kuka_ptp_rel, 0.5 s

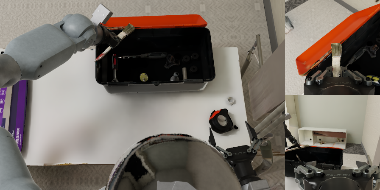R joints -124 75 36 133 10 7 -3, 296 -215 308, 95 14 -28, 15 -99 3, 101. L joints -19 -60 82 -64 -85 27 4, 659 106 155, 40 -33 -85, -68 -74 -3, 20. Camera 24 27 1269, 35 0 -94, -1 -100 0

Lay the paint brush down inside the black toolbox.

L: PTP_REL {A1 -2.96, A2 2.06, A3 -0.78, A4 -4.04, A5 -0.96, A6 2.86, A7 -1.01}
L: GRIP(0.0)
